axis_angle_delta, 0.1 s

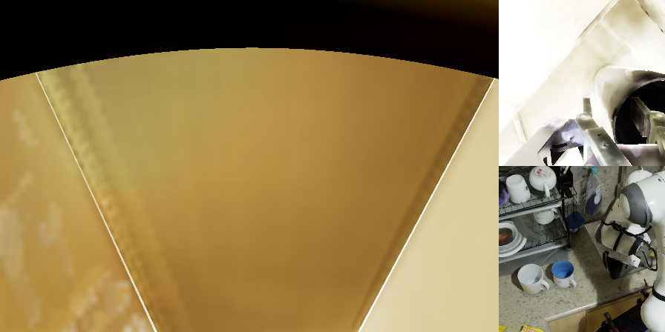R 389 -153 141, 6 5 -100, 88 48 8, 44. Camera 531 805 1510, -12 -76 -64, -99 15 0

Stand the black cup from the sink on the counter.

position: 0.3 -0.3 -0.2; rotation: -0.36 -0.35 0.87 0.8; gripper: 4.4
